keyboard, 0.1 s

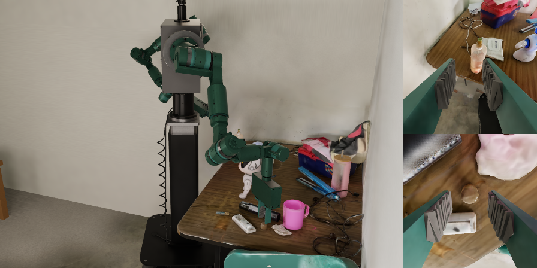R 249 886 1469, 1 100 0, 37 0 -93, 41. L 80 722 2226, 82 57 0, 1 0 -100, 30. Base. Camera 936, 0 34 94, 100 0 0

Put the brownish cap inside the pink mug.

R> x2 L> x1
